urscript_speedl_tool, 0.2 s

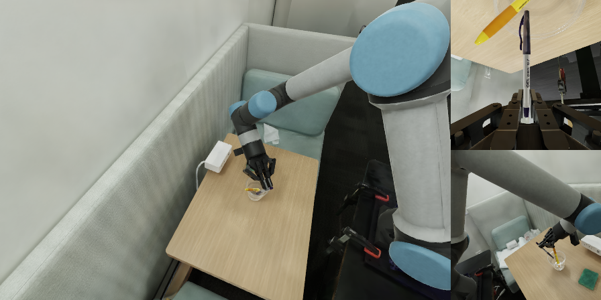R 181 647 409, 37 54 -75, 90 0 44, 9. Camera 817, 4 75 65, 100 -6 0

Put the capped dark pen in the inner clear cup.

speedl(in_tool([0.029, 0.000, 0.003, 0.00, 0.00, 0.00]), a=5)
rq_move(255)
